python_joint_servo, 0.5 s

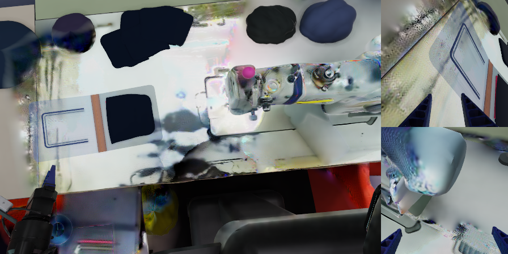R joints 63 -75 -35 -92 18 -50 -11, 246 -512 204, 72 40 -57, 47 -88 -1, 103. L joints 17 80 -60 -65 68 -61 18, 197 593 49, 88 2 -47, 37 -63 68, 37. Camera 172 181 852, 14 -1 -99, -10 -100 -1
right.servo_j([1.098, -1.311, -0.606, -1.609, 0.308, -0.874, -0.194])
right.gripper.move(0.103)
left.servo_j([0.301, 1.395, -1.041, -1.126, 1.190, -1.066, 0.311])
left.gripper.move(0.037)

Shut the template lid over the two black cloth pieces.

left.servo_j([0.188, 1.342, -1.049, -1.043, 1.144, -0.986, 0.259])
